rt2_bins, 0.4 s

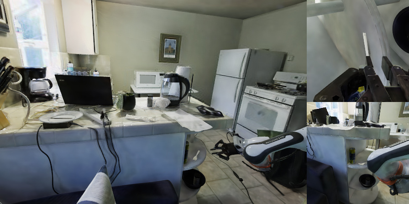R 582 -161 -259, 78 32 -55, -57 -3 -82, 23. Camera 44 669 337, 82 -50 -28, -51 -86 5

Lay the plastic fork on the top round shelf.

1 128 128 128 128 128 128 191
